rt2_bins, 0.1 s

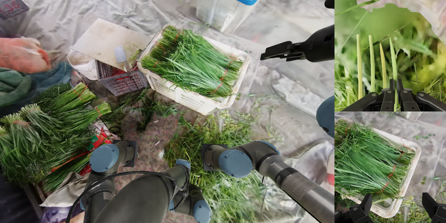R 378 -357 630, 50 2 -86, 0 -100 -2, 87. L -197 -153 84, 0 0 -100, 18 98 0, 8. Camera 77 2 942, 28 3 -96, 4 -100 -2

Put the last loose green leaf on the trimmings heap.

0 128 128 128 128 128 128 2 128 128 128 128 128 128 222
